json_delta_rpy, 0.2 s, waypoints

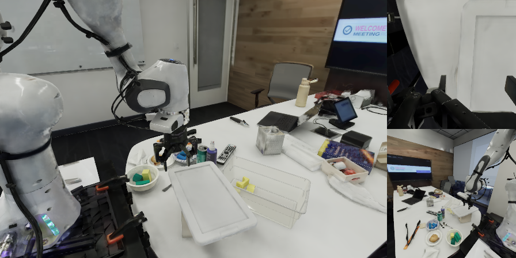R 375 -16 236, 0 1 -100, 98 -18 0, 75. Camera 138 -520 655, 46 77 -45, 86 -51 0

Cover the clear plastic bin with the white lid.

{"arm": {"position": {"x": -7.4, "y": -34.1, "z": -23.9}, "rotation": {"roll": -0.9, "pitch": 0.1, "yaw": 0.7}, "grip": 0.57}}
